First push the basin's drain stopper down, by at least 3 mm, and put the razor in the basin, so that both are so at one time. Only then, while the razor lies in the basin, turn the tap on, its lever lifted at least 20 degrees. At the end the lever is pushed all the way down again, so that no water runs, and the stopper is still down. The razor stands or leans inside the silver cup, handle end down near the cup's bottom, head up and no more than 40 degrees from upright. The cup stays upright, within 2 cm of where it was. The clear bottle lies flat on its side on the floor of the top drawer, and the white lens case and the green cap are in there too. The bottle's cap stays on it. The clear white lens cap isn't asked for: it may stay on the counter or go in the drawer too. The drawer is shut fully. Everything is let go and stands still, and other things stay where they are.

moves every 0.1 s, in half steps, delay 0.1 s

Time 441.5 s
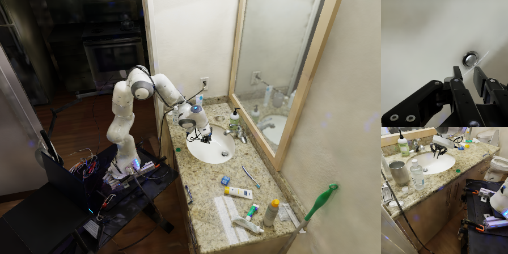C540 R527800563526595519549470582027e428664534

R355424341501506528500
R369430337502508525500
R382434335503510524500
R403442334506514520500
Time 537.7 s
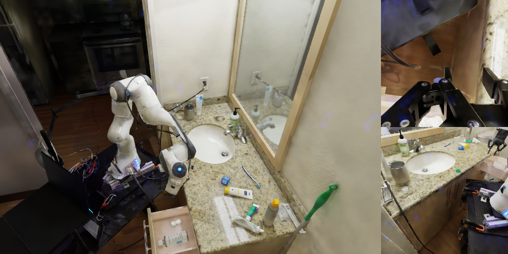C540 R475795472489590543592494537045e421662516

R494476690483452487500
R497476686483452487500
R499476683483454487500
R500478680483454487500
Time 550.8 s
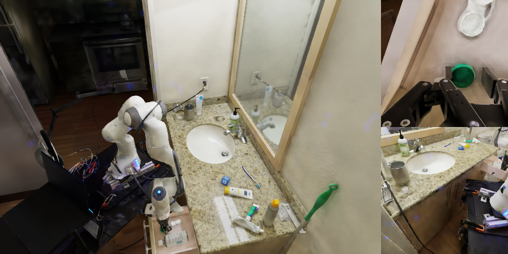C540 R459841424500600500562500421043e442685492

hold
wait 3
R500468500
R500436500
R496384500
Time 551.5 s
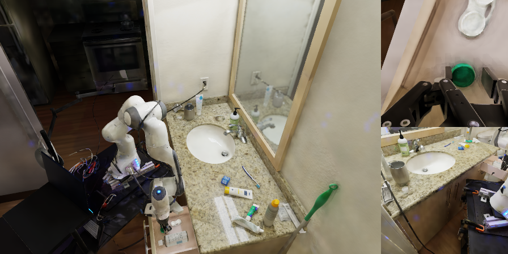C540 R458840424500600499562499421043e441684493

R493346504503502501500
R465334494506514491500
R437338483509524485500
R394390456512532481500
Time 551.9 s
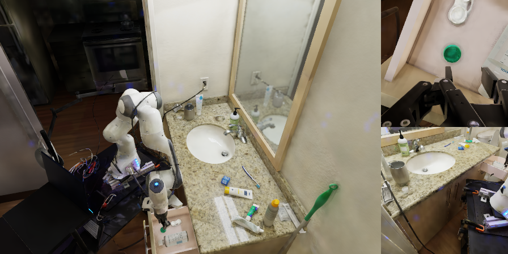C540 R457820421502600499561498421043e433674500

R365438431513538480500
R355486416513536480500
R358518405513534480500
R406560422509524485500
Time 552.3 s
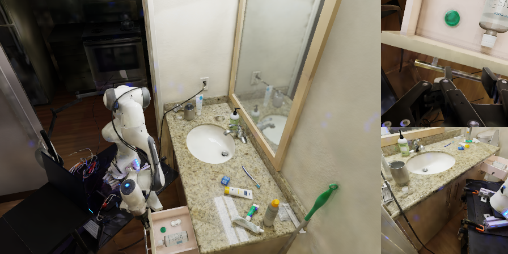C540 R437809412515599503544496410043e420668498

R452598438506514491500
R499624461504506500500
R526636477505500504500
R531614478503500508500
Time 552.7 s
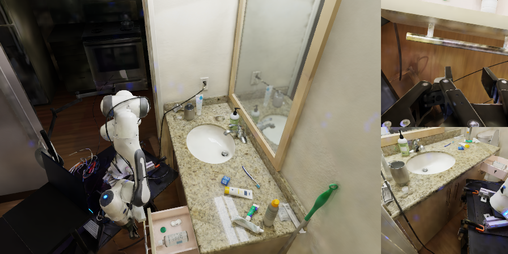C540 R427819407523597504536496407043e420673488

R527586476500500507500
R522554474
R519532474
R523520481
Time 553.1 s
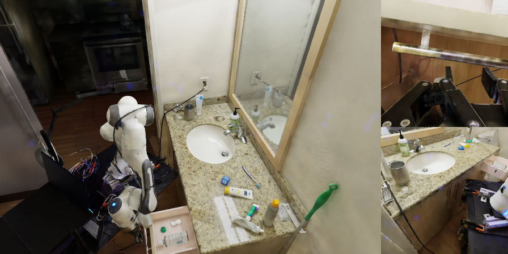C540 R431830407520598506536498407043e426681483

R529516482
R552516489499500498500
R574516494500500493500
R609516505501500487500
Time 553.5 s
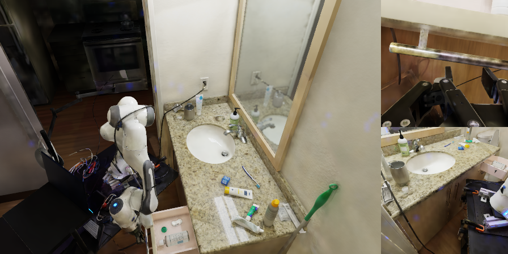C540 R433831407521598506536498407043e426681483

R637518511504500483500
R657516517505498478500
R668516519506498472500
R672516522509498466500
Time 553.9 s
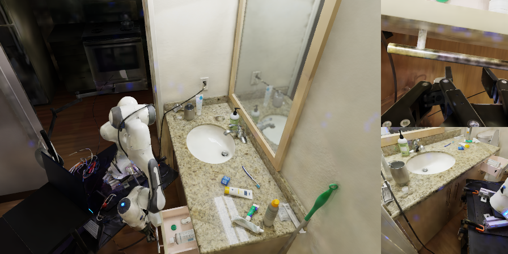C540 R447831410528596506535496406043e428682483

R672516522510498463500
R664514520511498465500
R658514519509498469500
R647514516508498479500
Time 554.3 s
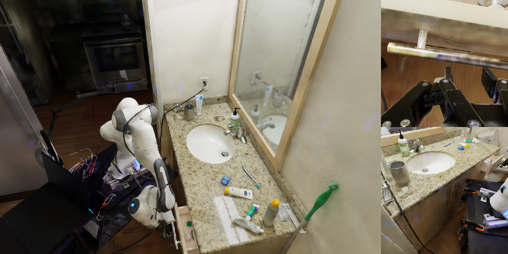C540 R472832416544589510534493406043e431684483

R639512514505498485500
R617512509504500491500
R595512504504502495500
R575512500
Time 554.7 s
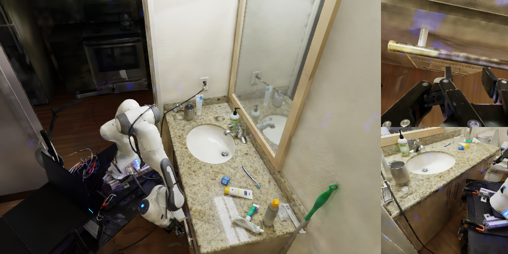C540 R488832420551585512536492407043e434686483

R564512497
R559512496
R559512496
R550512492
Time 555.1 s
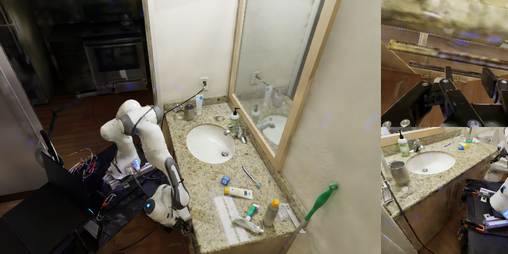C540 R494832421551585513536492407043e436688483

R545510493
R543508494
R543508494
R543508494
R543508494
R543508494
R543508494
R514500491
R484490486
R447462484502504503500
R410436481501504509500
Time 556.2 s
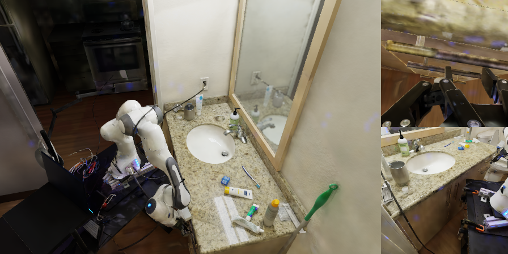C540 R495832421551585512536492407043e437688484

R403392492498502520500
R414356507500502531500
R440340521499504536500
R461340532499504536500
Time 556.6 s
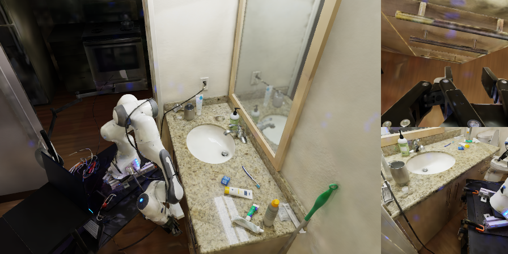C540 R481818414542590508537491407043e430678490

R471370537499506532500
R471400533500506526500
R473446524502506518500
R476478515503506512500
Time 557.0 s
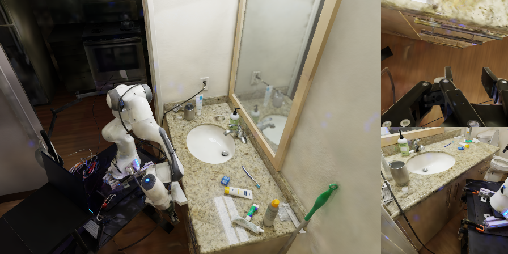C540 R478798417530595505538493408043e423667502

R481498507504506510500
R486506504504506510500
R492506503503506508500
R494504502504504507500
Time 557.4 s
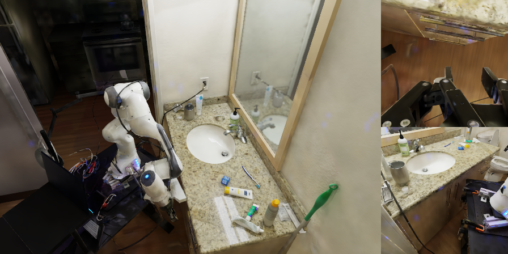C540 R476795418528596505537494407043e420665505

R496504500503504505500
R498504497
R500502496
R501502494
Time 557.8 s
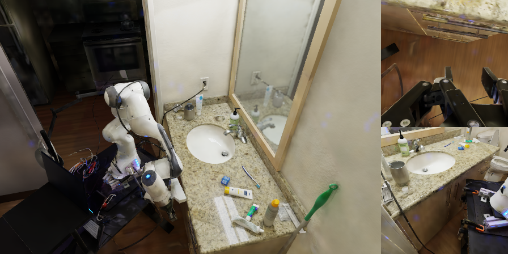C540 R475795419526596506536496407043e420665505

R501502494
R503502493
R503502493
R504502495
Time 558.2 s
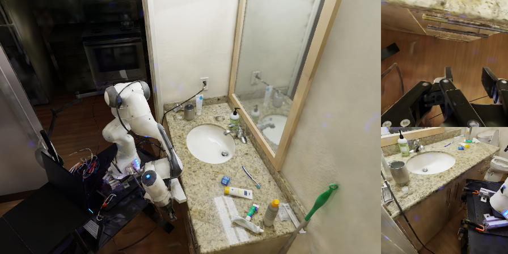C540 R475795419525597506535497407043e420665505

R502502496
hold
hold
hold
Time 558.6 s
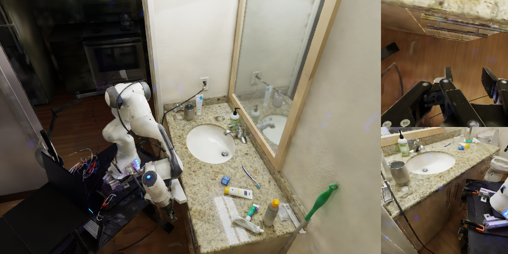C540 R475795418525597506536497407043e421665504

hold
hold
hold
hold
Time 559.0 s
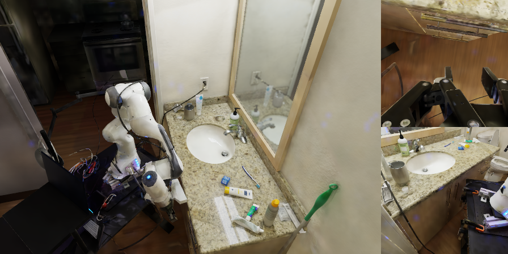C540 R475795418525597506536497407043e421665504

hold
hold
hold
hold
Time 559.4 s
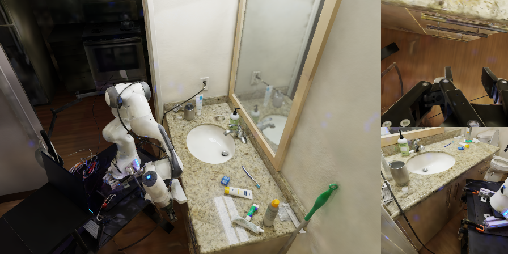C540 R475795418525597506536497407043e421665504

hold
hold
hold
hold
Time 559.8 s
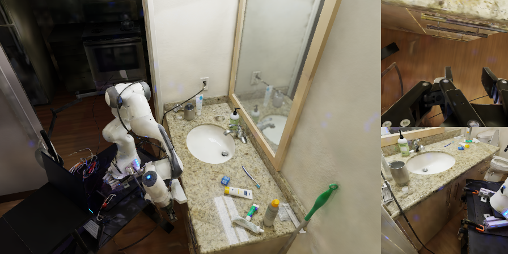C540 R475795418525597506536497407043e421665504

done
